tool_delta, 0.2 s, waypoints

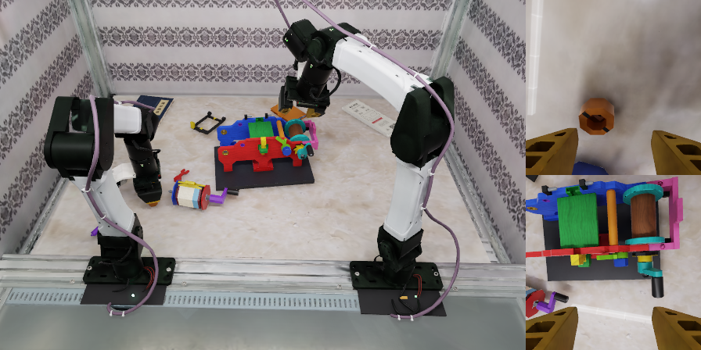R 84 580 839, -20 91 35, 98 20 5, 49. L -292 787 769, 1 100 5, -25 -5 97, 47. Camera 820, 0 69 73, 100 0 0

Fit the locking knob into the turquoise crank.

R500500500500500500501 L502493513501501501501
